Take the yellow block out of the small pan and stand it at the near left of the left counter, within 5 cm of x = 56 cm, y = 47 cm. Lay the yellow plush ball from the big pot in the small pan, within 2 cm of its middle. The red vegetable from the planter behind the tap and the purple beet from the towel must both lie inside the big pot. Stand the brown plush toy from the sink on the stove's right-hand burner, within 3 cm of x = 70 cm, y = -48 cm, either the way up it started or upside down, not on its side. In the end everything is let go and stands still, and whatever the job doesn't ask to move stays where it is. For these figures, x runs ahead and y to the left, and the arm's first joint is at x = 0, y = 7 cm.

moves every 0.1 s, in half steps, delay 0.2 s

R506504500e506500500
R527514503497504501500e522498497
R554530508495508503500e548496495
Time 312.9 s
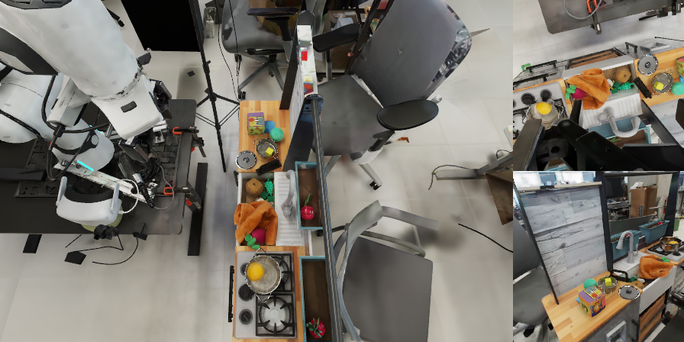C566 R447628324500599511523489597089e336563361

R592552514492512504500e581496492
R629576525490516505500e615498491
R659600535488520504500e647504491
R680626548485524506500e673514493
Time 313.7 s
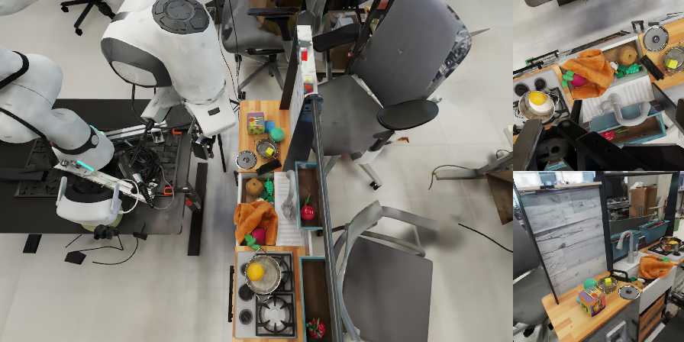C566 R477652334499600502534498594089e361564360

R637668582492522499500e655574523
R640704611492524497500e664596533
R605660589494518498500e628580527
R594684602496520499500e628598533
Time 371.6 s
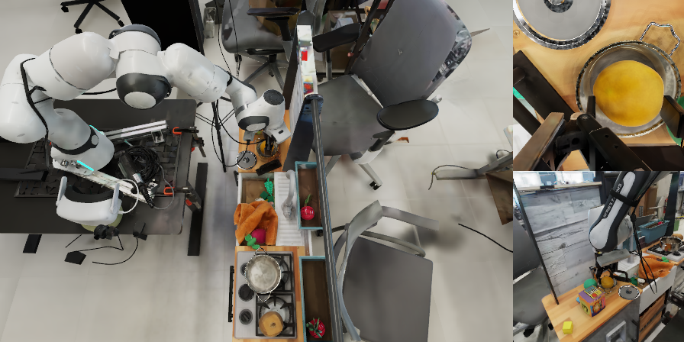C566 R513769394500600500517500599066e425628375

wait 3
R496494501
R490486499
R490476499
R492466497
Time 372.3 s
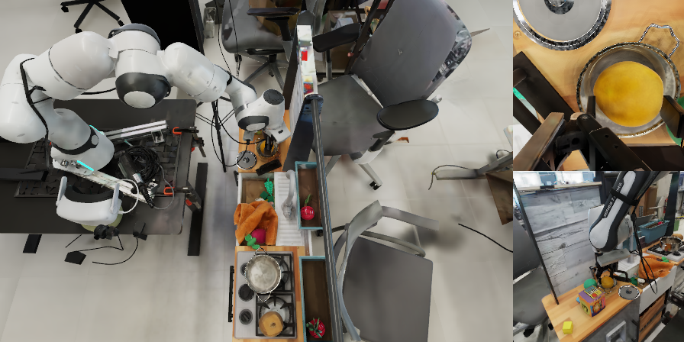C566 R513768394500600500517501599066e425627375

R496448492
R498434489501500496500
R499416478501498492500
R501402471500496487500
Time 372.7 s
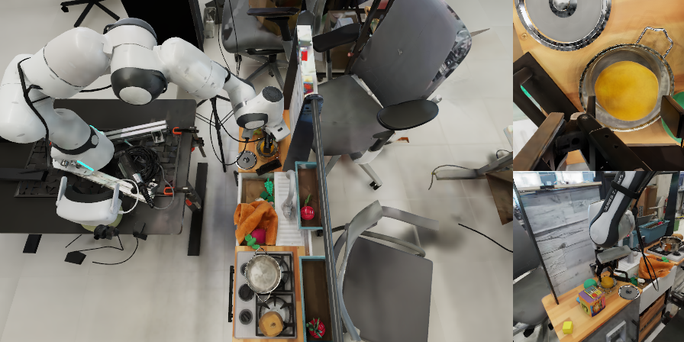C566 R512764394500600500517500599066e424622375

R497394459499494483500
R491390451498494482500
R486396442498492482500
R485402440498492482500
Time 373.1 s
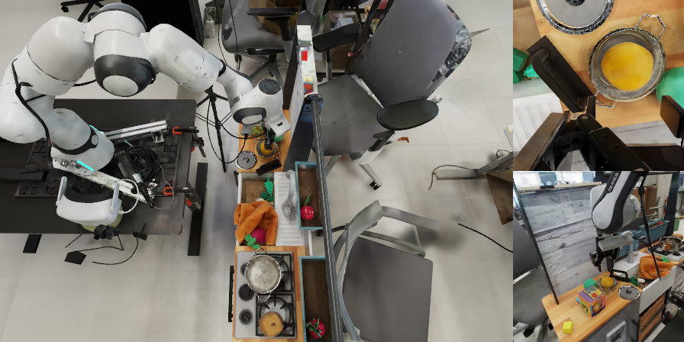C566 R514750391507600500517499599066e420612373

R487416439497490484500
R493426439496490486500
R500438437496488486500
R509444437498488487500
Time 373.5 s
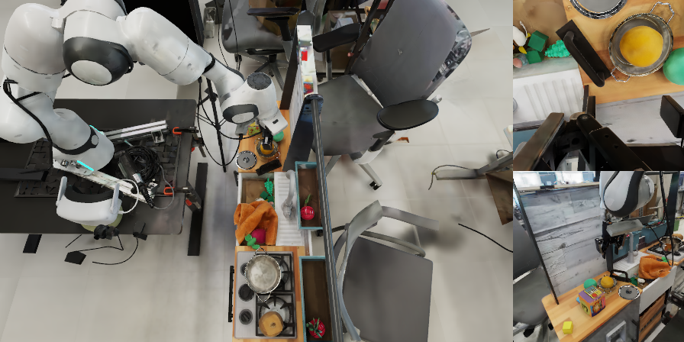C566 R513736383515599499516499599066e414600370

R514452433498488487500
R521456433498490487500
R525460432498490489500
R529464434498488489500
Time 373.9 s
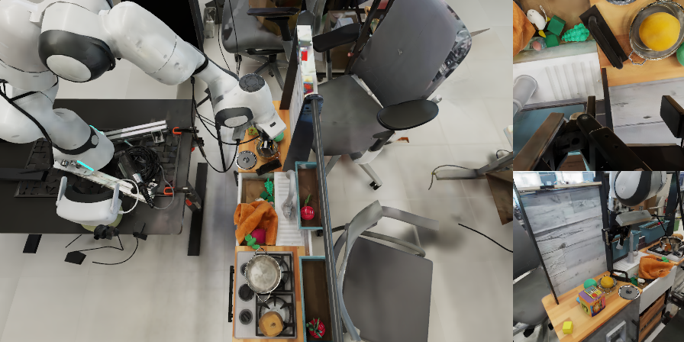C566 R514728373522598498514499599066e410594366

R533466433498488489500
R537470434498488489500
R540474433498488489500
R544476433498488489500
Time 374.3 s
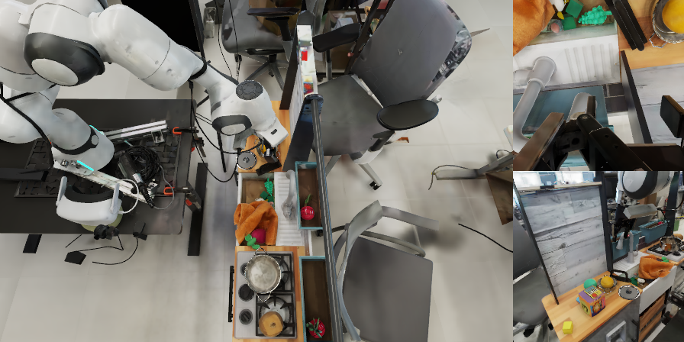C566 R517723363526596497513499599066e409591361

R548480432499488489500
R553480431499488489500
R558482429499490489500
R560486430499490491500
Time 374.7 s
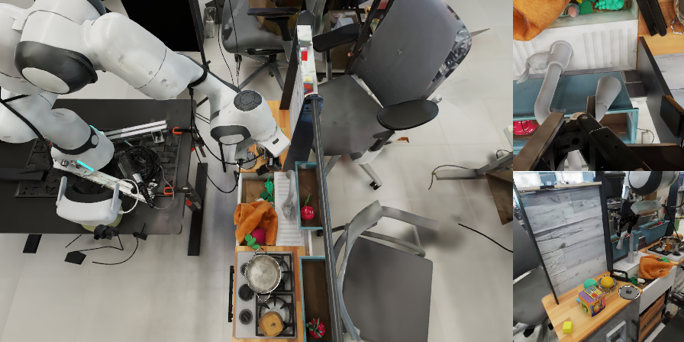C566 R520720353531595497510499599066e408591356

R564492429499490491500
R566496430499490491500
R566502430500490494500
R565506427500490494500
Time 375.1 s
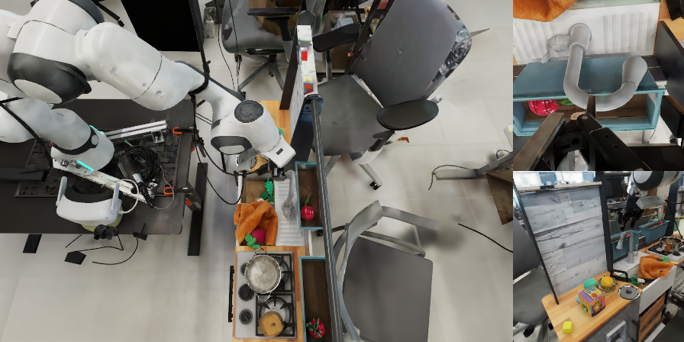C566 R524716342534594497508500600066e407592351

R563510426501490496500
R562514424501490496500
R559522425503492499500
R557532426503492499500
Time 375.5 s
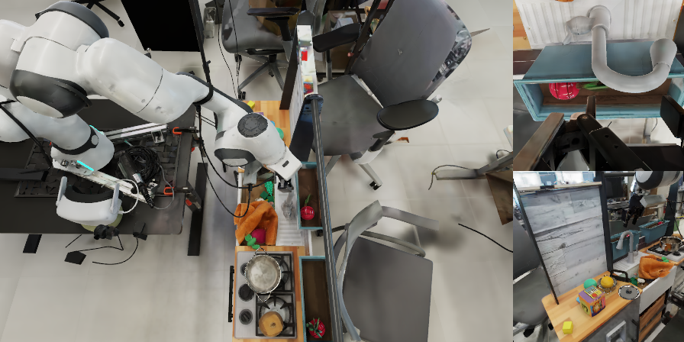C566 R529715332537593497506501600066e408595345

R547530448503492499500
R545534454503492499500
R541532459503494499500
R539530460503494499500
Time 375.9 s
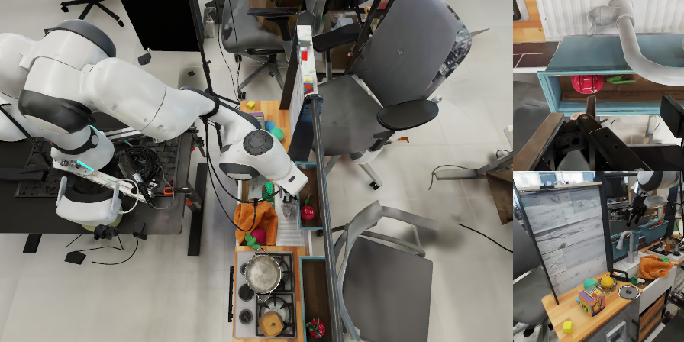C566 R533717322538593497504501600066e410600340

R536526464504494499500
R534524467504494499500
R531522470504494499500
R531520472503494499500
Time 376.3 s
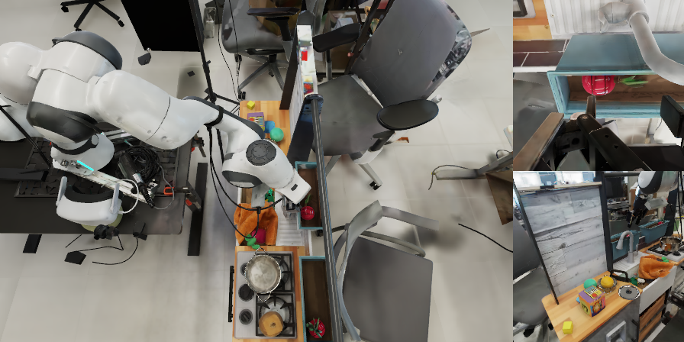C566 R535720318538592498503501600066e412604337

R529520476
R529520476
R527520475
R526518479
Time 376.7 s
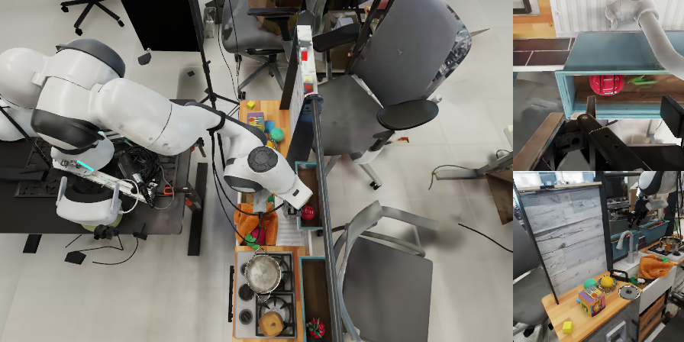C566 R536722315539592498503501600066e412606336

R523516482
R522514486
R521512488
R520510490
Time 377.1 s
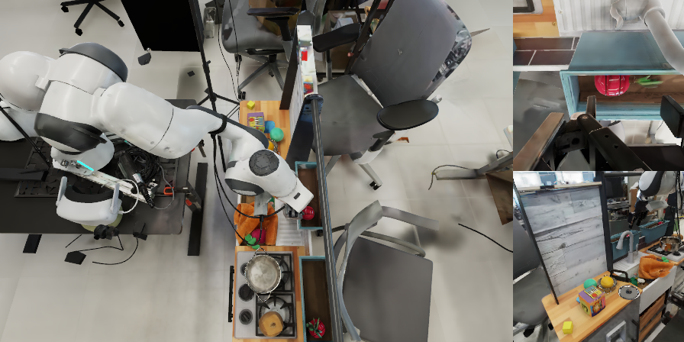C566 R536723313539592498503501600066e413608335

R520510490
R520506490
R520502490
R515496492
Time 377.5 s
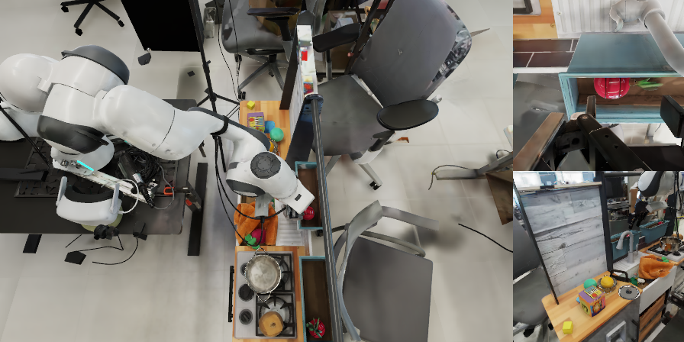C566 R537724313538593499501500600066e413609334

R510494495
R504494499
R499494502
R497498501
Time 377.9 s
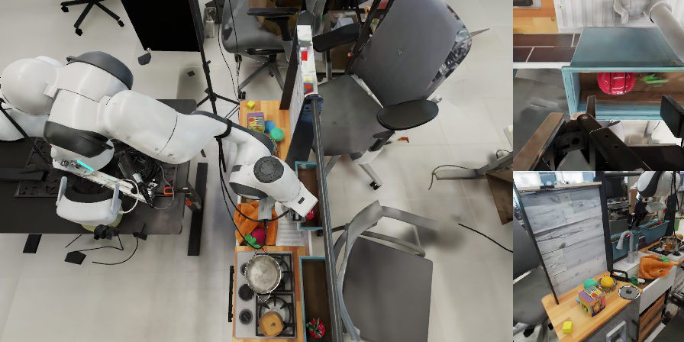C566 R539725312539592500501500600066e414612334

R496498501
R496500501
R496500501
R496500501
R496498501
R496498501
R496500501
R496500501
R496498501
R496500501
R496500501
R496498501
R496498501
R496498501
R496496499
R498496499
R498496499
hold
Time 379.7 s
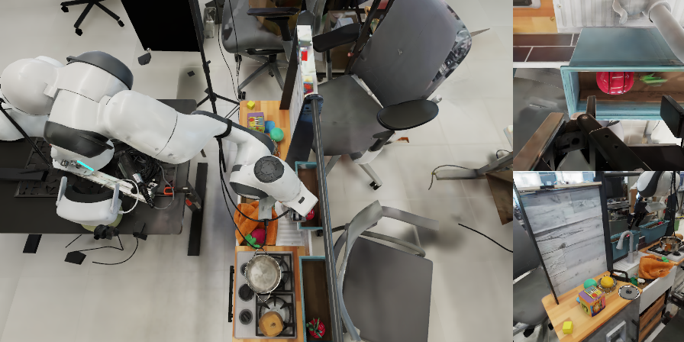C566 R539725312539592500500500600066e414611334

hold
hold
hold
hold
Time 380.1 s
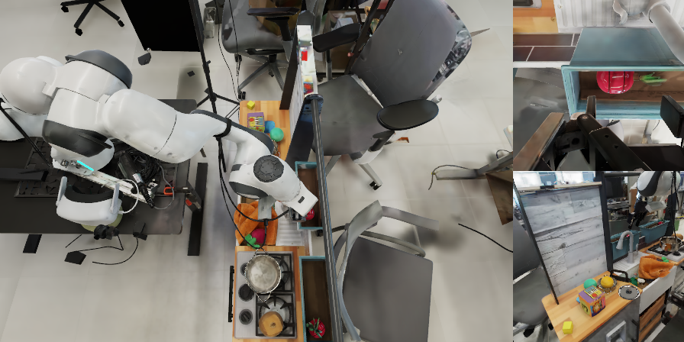C566 R539724312539592500500500600066e414611334

hold
R511518498499502502500
R518536496
R527552494497502508500
R536564493497502509500
R543568491496504511500
R548568489495504509500
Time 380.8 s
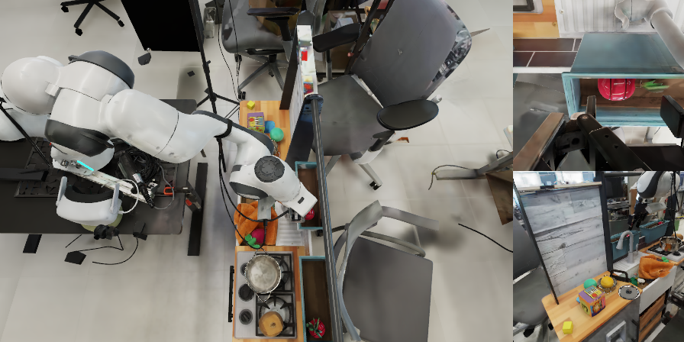C566 R538727312536593499500501600066e415613335

R548566489495502509500
R546564488496502507500
R542560487496502507500
R539556486496502505500
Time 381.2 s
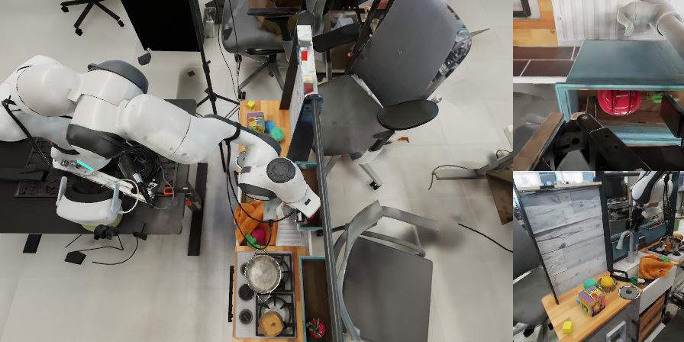C566 R541735312531595497501502600066e419621337

R535548484
R530540485
R525532487
R521524488
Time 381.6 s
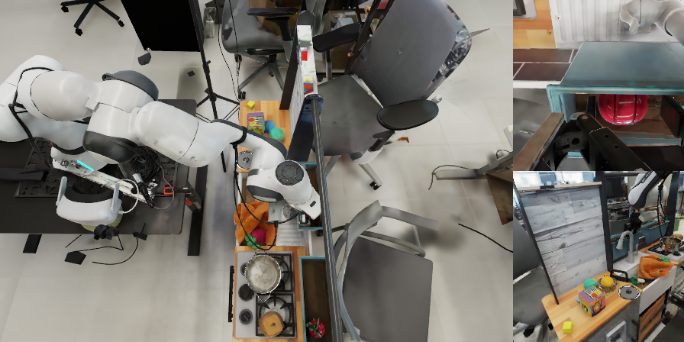C566 R544740312528596497501503600066e422629338

R517518489
R514516490
R512516489497502501460
R510516491497502501460
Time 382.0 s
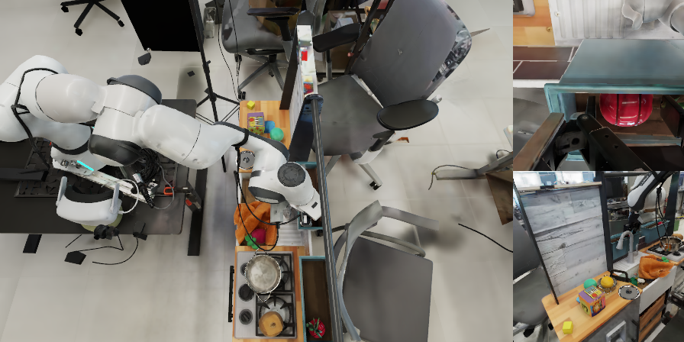C566 R546742311529596497501503600066e422632338

R511514491498502499460
R514504490499502497460
R513498492499502497460
R508496494499500497460
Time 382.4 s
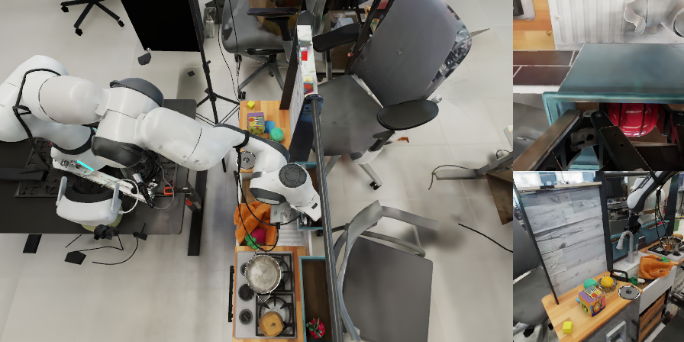C566 R546744311527596496501504600047e423635338

R504496499501500498460
hold
hold
hold
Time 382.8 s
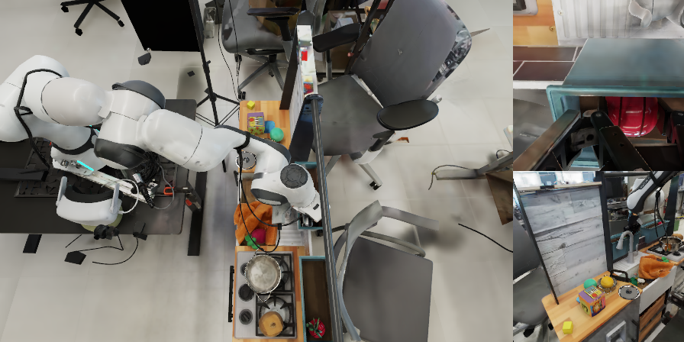C566 R547744310528596495502504600046e423636338

hold
R488488504
R476478509
R477466507499500496490
R477454507501500492490
R478442503499500483490
R477434499501500477490
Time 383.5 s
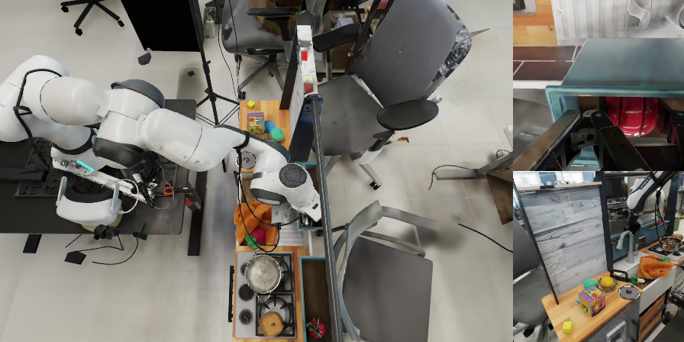C566 R547743310529595495502505600046e422635338

R473434497501498473490
R471436499501498473490
R470434496500496470490
R472432495499494466490
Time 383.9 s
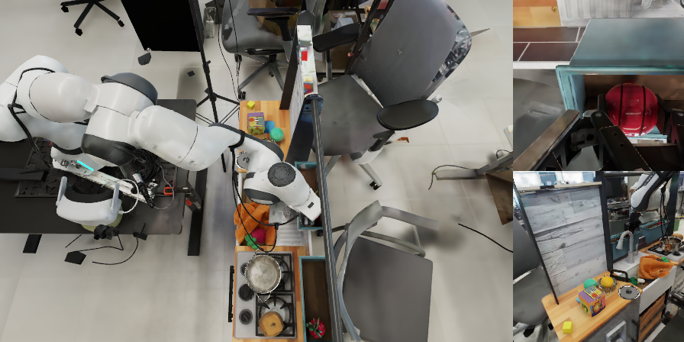C566 R548737309541591495504504600046e421628336

R472426490498494470490
R469424485496494473490
R470440490497494484490
R471456499496494492490
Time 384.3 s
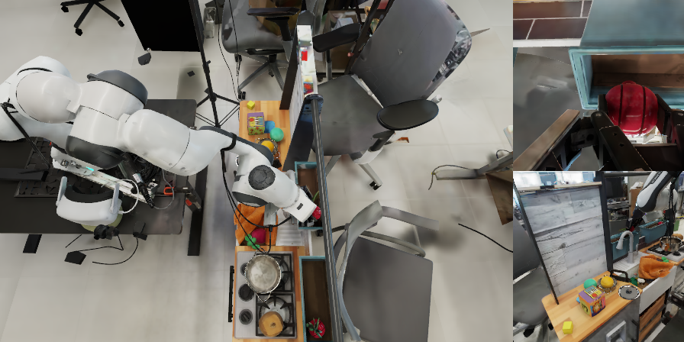C566 R549729307556583495505503600046e417622332

R473470506497492497490
R477476507496494499490
R478480507496494499490
R478480503496494499490
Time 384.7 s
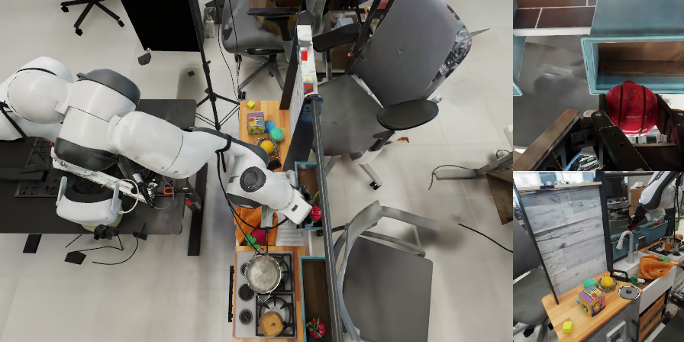C566 R548725306559580495505502600046e415619329

R478486503496494501490
R477496505
R483506507
R489510509
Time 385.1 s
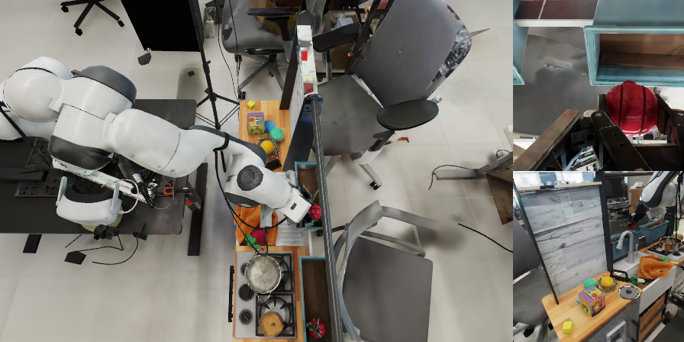C566 R547722305561579495503504600046e414616329

R496510505
R502508501
R505504497
R508500496
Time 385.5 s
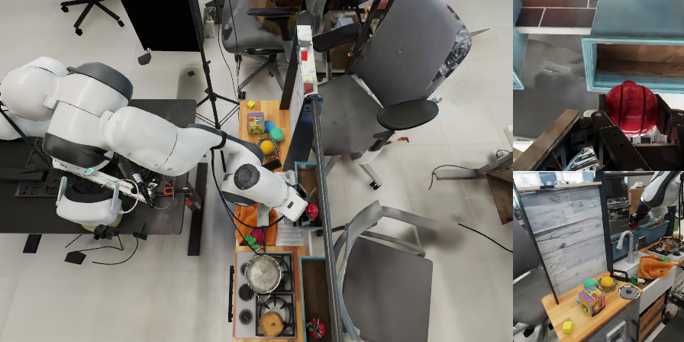C566 R544722306560580495502505600046e413614329

R508500496
R508500496
R508500496
R508500496
R507500498
R507502498
R504504499
R504506499
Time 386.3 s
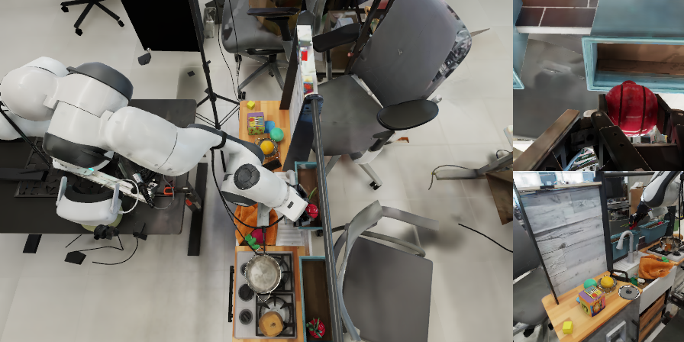C566 R545722306560580495502505600046e413614329

R504506501
R502506501
R502504501
hold
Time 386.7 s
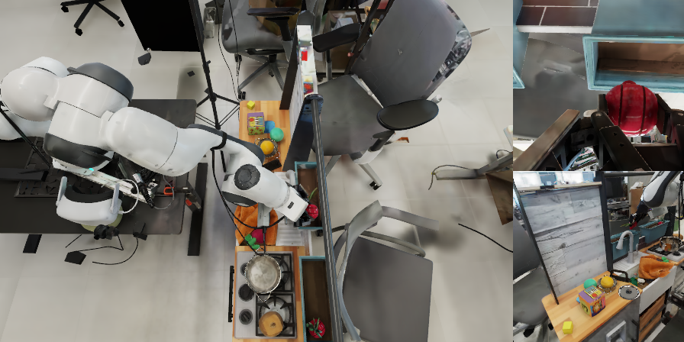C566 R545722306560580495502505600046e413615329

hold
hold
hold
hold
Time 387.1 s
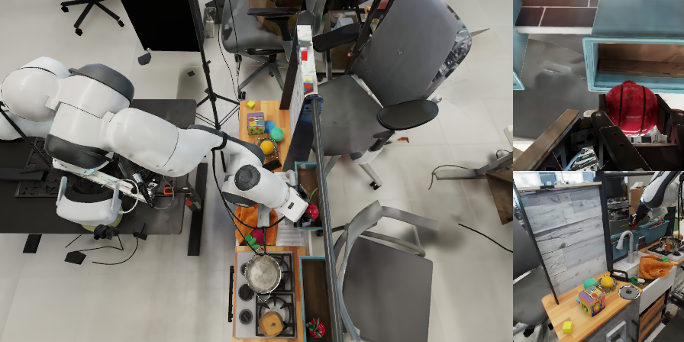C566 R545723306560580495502505600046e413615329

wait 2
R486504485
R474508472
R459512454501502503490
R445514445502502507490
R436516445504502514490
R433516450504500518490
R433516454504500525490
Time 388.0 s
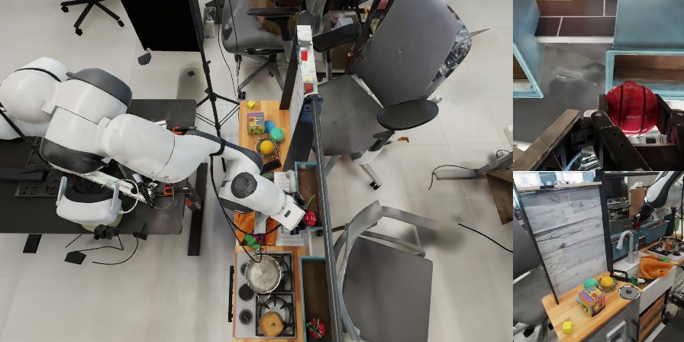C566 R541724299559581494504505600046e412615326

R434514457505500529490
R437514455504502531490
R441514450504502533490
R442516447503504535490
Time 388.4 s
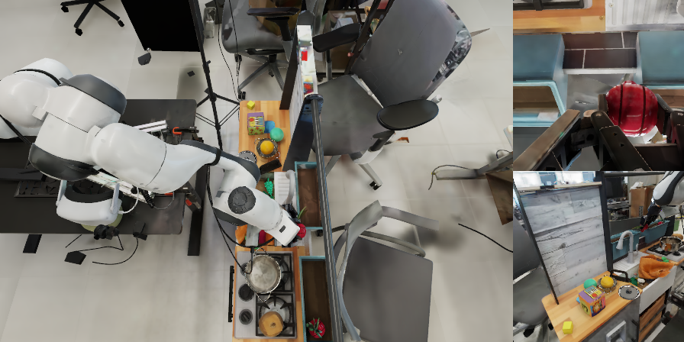C566 R533729291550587495505503600046e409615322

R443520443503506535490
R446524442501506534490
R448528440501508534490
R452534442502508532490
